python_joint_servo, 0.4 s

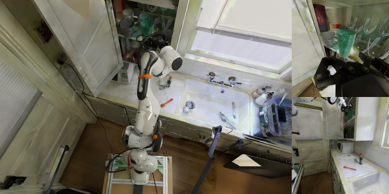R joints -15 1 1 -79 52 134 124, 719 -75 742, 88 36 -32, 38 -93 0, 89. Camera -95 -33 1493, 45 -1 -89, 0 -100 1
arm.servo_j([-0.266, 0.011, 0.019, -1.386, 0.910, 2.345, 2.163])
arm.gripper.move(0.089)

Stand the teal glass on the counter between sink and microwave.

arm.servo_j([-0.208, 0.180, 0.053, -1.232, 0.830, 2.437, 2.240])
